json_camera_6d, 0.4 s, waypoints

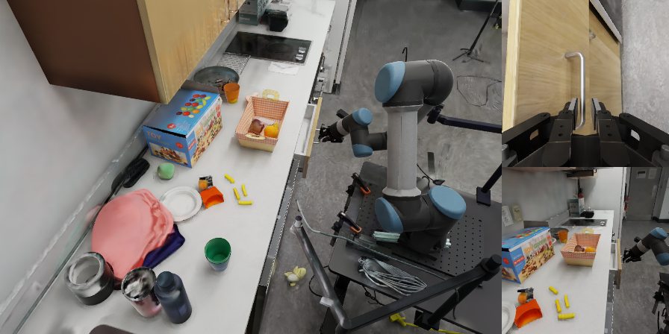R 353 -141 1613, -38 23 90, 83 52 22, 18. Camera 1188, 0 -68 -73
{"arm": {"position": [0.353, -0.141, 1.613], "rotation": [0.420, -0.823, 0.383, 0.825, 0.521, 0.216], "gripper": 0.018}}

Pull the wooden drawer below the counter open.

{"arm": {"position": [0.358, -0.145, 1.599], "rotation": [0.419, -0.823, 0.383, 0.825, 0.521, 0.219], "gripper": 0.018}}
